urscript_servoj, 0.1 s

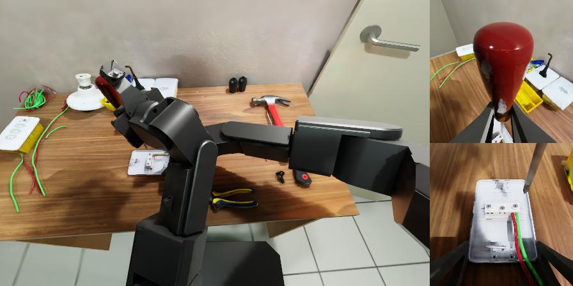R joints -48 10 88 -74 -45 20 22, 470 160 16, 0 78 -63, 100 0 0, 79. L joints 8 15 -17 110 -65 53 -80, 485 212 218, 53 76 -39, 83 -56 2, 18. Torso joints 40. Base. Camera 215 22 525, 53 0 -85, 0 -100 0
servoj([-0.8459, 0.1689, 1.5390, -1.2875, -0.7871, 0.3569, 0.3923]) # right
rq_move(53) # right
servoj([0.1442, 0.2693, -0.2983, 1.9164, -1.1396, 0.9202, -1.4048]) # left
rq_move(208) # left
set_torso([0.040])
set_base([0.000, 0.000, 0.0000])

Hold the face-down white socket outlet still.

servoj([-0.8467, 0.1717, 1.5391, -1.2865, -0.7893, 0.3579, 0.3951]) # right
rq_move(65) # right
servoj([0.1430, 0.2693, -0.2983, 1.9091, -1.1385, 0.9202, -1.4046]) # left
rq_move(255) # left
set_base([0.000, 0.000, -0.0002])
